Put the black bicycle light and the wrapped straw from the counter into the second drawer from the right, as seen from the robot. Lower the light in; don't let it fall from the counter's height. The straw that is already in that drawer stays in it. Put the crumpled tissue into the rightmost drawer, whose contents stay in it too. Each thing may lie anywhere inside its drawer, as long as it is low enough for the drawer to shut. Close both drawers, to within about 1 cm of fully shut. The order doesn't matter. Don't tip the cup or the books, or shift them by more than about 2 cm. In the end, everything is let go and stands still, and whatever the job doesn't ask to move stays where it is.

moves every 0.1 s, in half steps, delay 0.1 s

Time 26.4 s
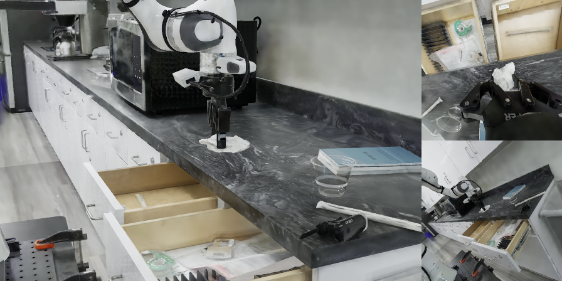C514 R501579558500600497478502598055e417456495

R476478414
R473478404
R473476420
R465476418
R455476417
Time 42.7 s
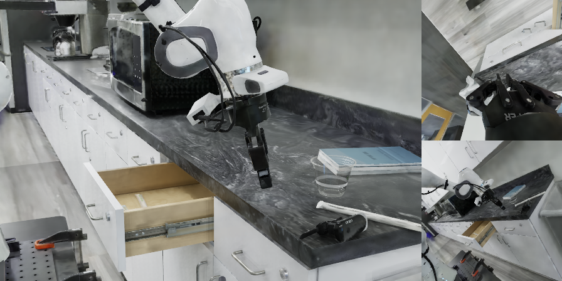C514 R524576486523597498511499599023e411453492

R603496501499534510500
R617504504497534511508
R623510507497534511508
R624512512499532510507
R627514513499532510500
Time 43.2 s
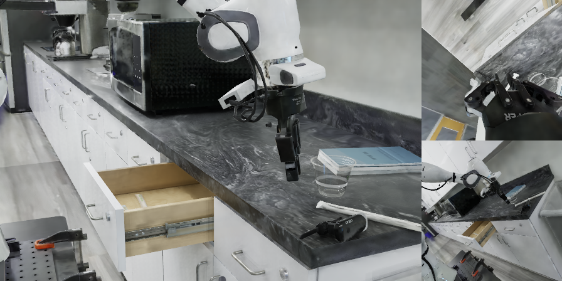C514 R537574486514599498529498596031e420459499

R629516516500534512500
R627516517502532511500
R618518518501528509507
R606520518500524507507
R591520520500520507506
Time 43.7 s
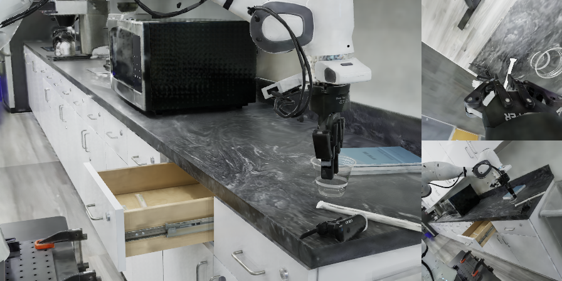C514 R553573487505600499547499589035e436472503

R579520523500516504500
R570520523501514502500
R558520523501510502500
R552520525500508500500
R548520525500508500500
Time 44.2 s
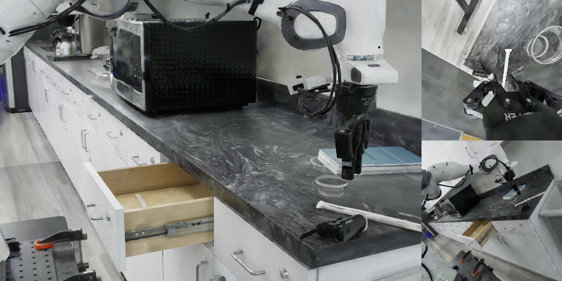C514 R562573487500600499555501584038e445482502

R544520527502508499500
R542520526503508501500
R539522526502506499500
R533522524
R526522524
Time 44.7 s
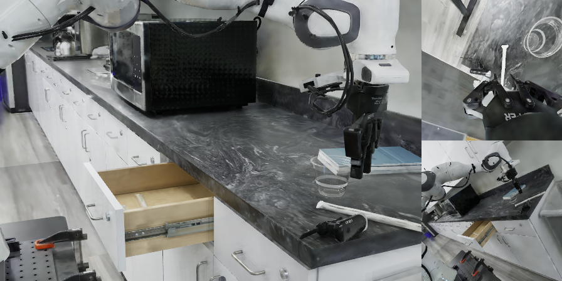C514 R567573487499600500558501581038e449487500

R521522527
R518522526
R515520521
R510516513
R508508505
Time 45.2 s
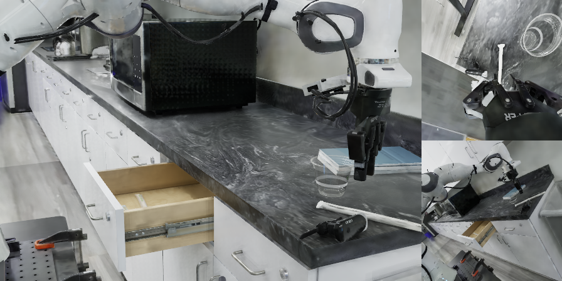C514 R569575490499600500559500581038e451490500

R504500500
R502494496
R501494495
R500496496
R499496498
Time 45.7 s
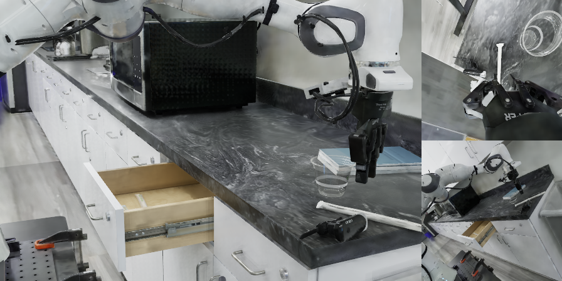C514 R570576490499600500559501581038e451491500

hold
R498498501
R497498502
R496498500
R496498500
R494498501
R494498501
R494498501
R494500501
R496500500
hold
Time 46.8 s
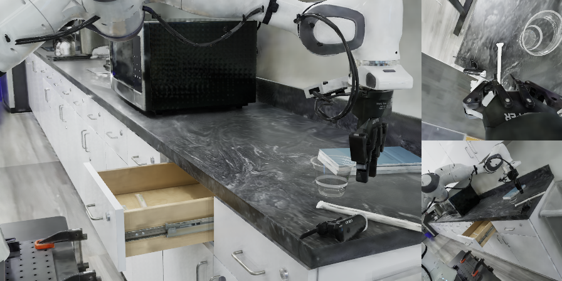C514 R570576490500600500559500581038e451491500

hold
hold
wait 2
R503520498
R505540497
R507564496500496500495
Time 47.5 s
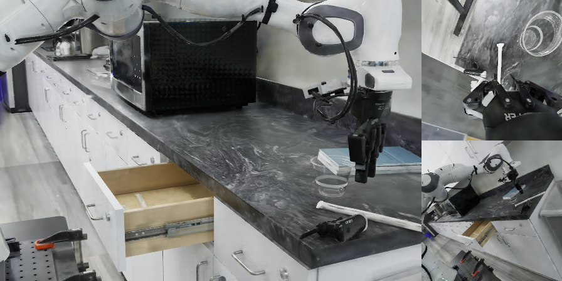C514 R569576490500600500559500580038e451491501

R510576497500496500495
R512576497500496500495
R515570498
R515558498
R515548498
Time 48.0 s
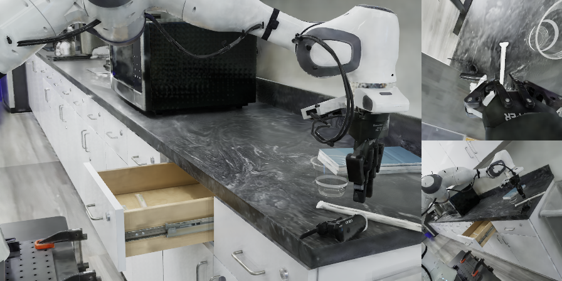C514 R569588489499600499558501581032e452494501

R513538499
R513532499
R513530499
R512530500
R512530500
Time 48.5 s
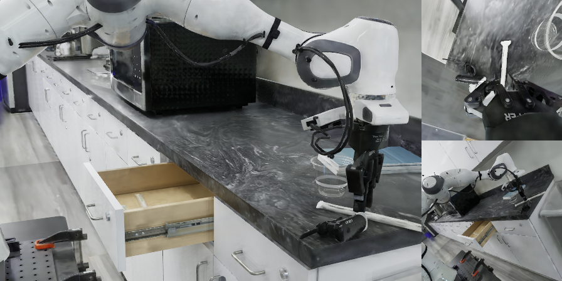C514 R569591489499600499558501581032e453496502

R512532500
R513532502
R513528499
R513522499
R513518499503498501467
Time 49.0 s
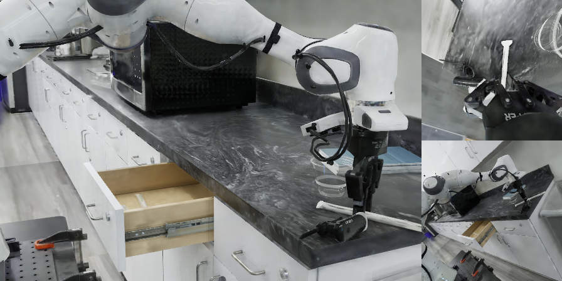C514 R569594489499600499558501581032e453497502

R514516501503498501467
R513514502503498501470
R514514501503498501480
R512510500502500499489
R507506500500500500495
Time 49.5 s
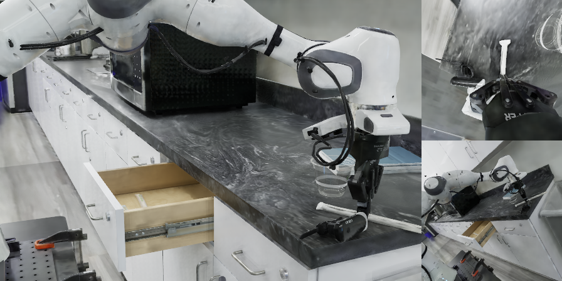C514 R570595489500600500558500581004e454498501

R503504501500500500495
R498504501499500503495
R497504502
R494504501
R494504501
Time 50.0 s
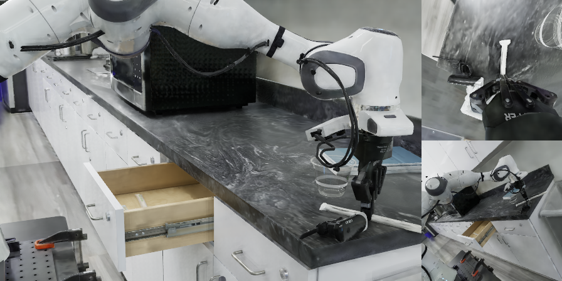C514 R571595489500600500558500582004e455499500

R494504501
R494504501
R494504501
R494504501
R494504501
R494504501
R496504500
R496504500
R496504500
R496478500
R496452500
R492412502500504500495
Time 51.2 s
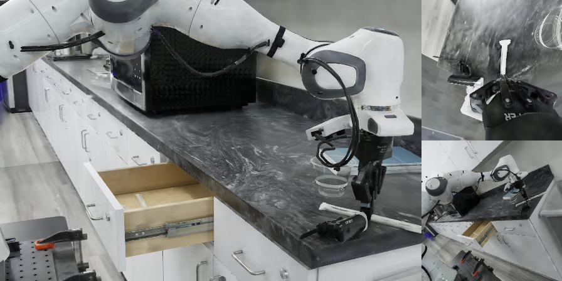C514 R571595489499600501557500582004e455499500

R488374503499508498495
R467366515499512498495
R445372529497516499495
R420408546496516500495
R402442554497514502495
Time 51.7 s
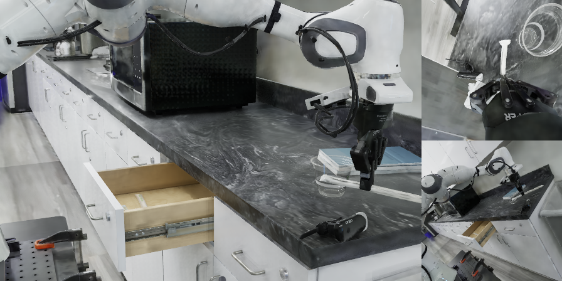C514 R570580493500600502561499579004e452493501

R391468556497512502495
R411478535497510499495
R414482531496510498495
R411480530498512497495
R405478536498512497495
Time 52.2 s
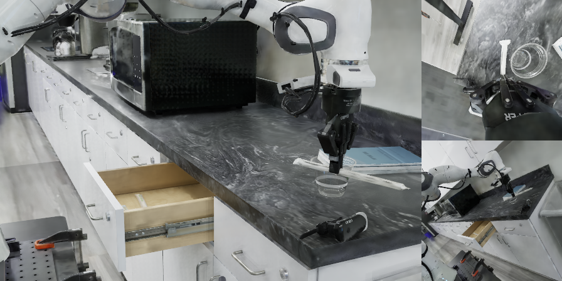C514 R558577505498600501565501576004e442482508

R416476532498510497495
R414476535498510497495
R412476536500510496495
R405478541500512496495
R418478531500510496495
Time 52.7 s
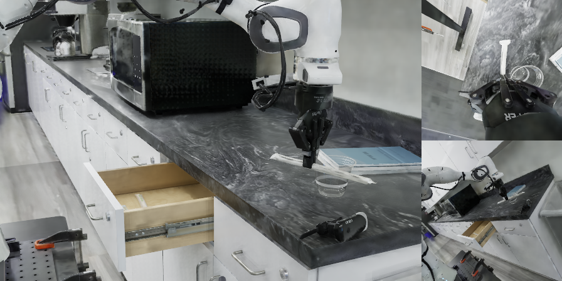C514 R546577514497600500569502572004e433474512

R416478534500510496495
R414478535500510496495
R410478540500510496495
R421478531500508496495
R420478534501508495495
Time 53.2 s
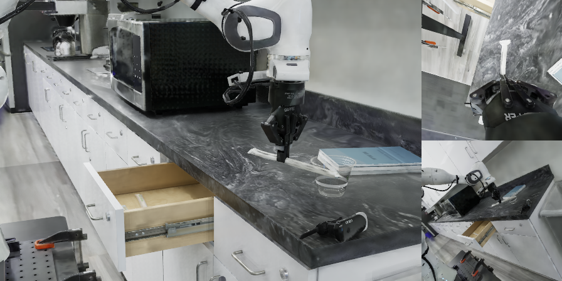C514 R533577524497600499573503568004e423468513

R417480536501510495495
R410480540501512495495
R421480531502510496495
R420480534502508496495
R418482535504508495495
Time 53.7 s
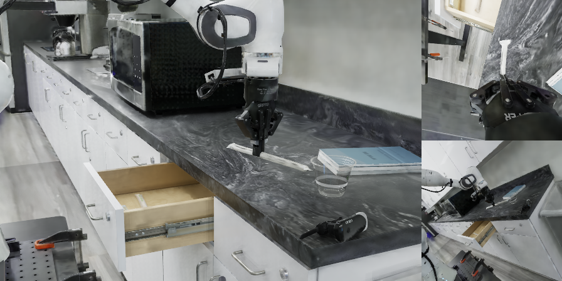C514 R521576534497600499576503565004e415462513

R414482540504510495495
R426482533504508495495
R424482536504508495495
R422484537502510496495
R414484543502510496495
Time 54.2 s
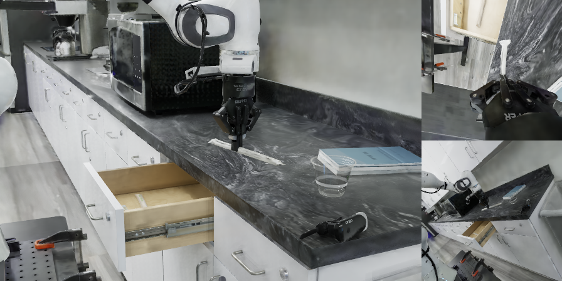C514 R509576543498600499579503561004e408458510

R427484534504508495495
R424484536504508495495
R424486536505510497495
R417486541505510497495
R429486533505508497495
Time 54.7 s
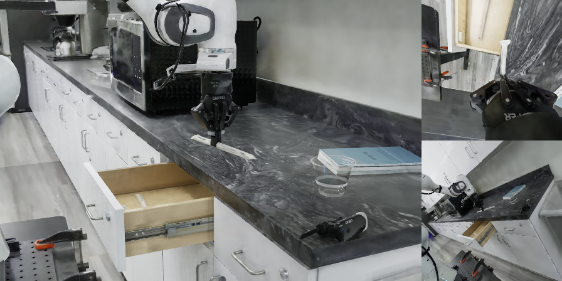C514 R497576553498600498583503556004e403455508

R427486537505508497495
R424486541507508496495
R417488548507510496495
R429488541507508496495
R425488543505508497495
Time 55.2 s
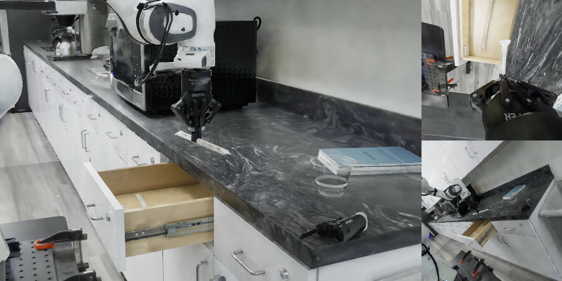C514 R485575562498600498585503552004e399453505

R424488544505508497495
R419488548505508497495
R430488540506506499495
R429488541508506498495
R429488541508508498495
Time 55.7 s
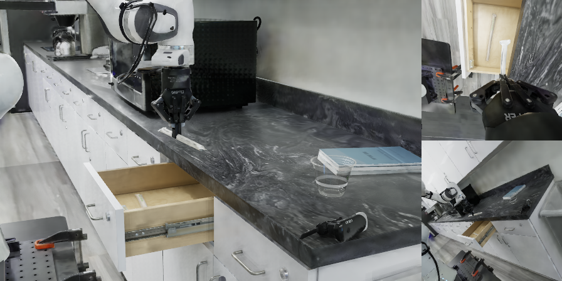C514 R472575573498600497588503548004e396452504

R420488546505510497495
R431488537505508497495
R430488540505508497495
R429490541505508497495
R423490546505508497495
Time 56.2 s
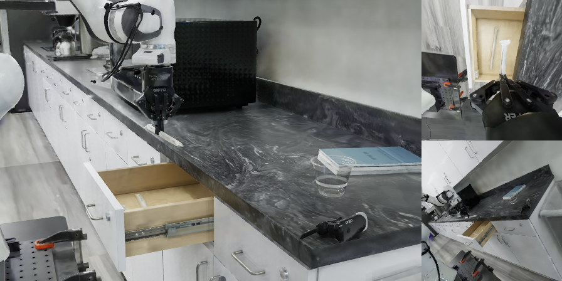C514 R461576582499600498590502543004e393452505

R437488538505506497495
R438500540505508497495
R442512540505510497495
R450516537505510497495
R459544529505512497495
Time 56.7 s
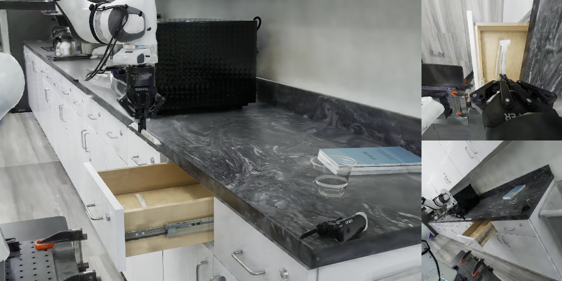C514 R448577591499600498592502539004e391452507

R469568523505514497495
R480570514506512499495
R492582507503508498495
R498586504503506498495
R503590501
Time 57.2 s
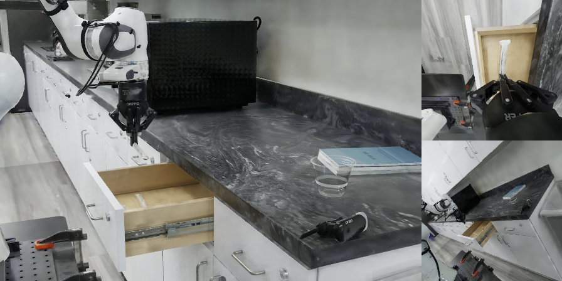C514 R443588594499600498594501534004e389456514

R504594500
R506596499
R506594499
R507594500506498499495
R509590504506498499495
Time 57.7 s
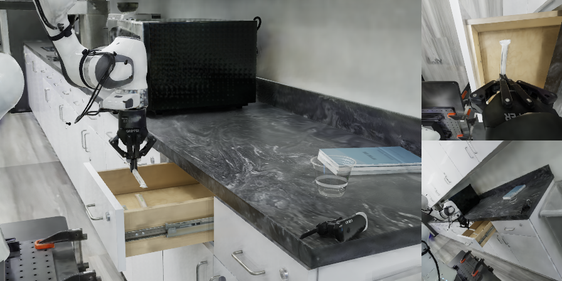C514 R442609593499600498595502532004e389464527

R510582505506498499495
R512558509505498497495
R512548509505498497495
R512538512505498497495
R511532510506498499495
